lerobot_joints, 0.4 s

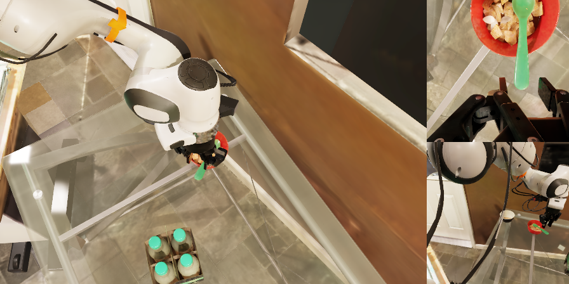R joints -10 41 -6 -83 2 123 100, 693 -186 113, -4 -1 -100, 91 -41 -3, 42. Camera 708 -571 971, 3 45 -89, 100 -6 0
{"j1.pos": -9.6, "j2.pos": 41.4, "j3.pos": -6.4, "j4.pos": -82.5, "j5.pos": 2.1, "j6.pos": 122.6, "j7.pos": 99.5, "grip.pos": 48}

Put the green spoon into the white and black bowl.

{"j1.pos": -11.4, "j2.pos": 46.2, "j3.pos": -5.2, "j4.pos": -82.1, "j5.pos": 3.8, "j6.pos": 128.5, "j7.pos": 97.9, "grip.pos": 48}
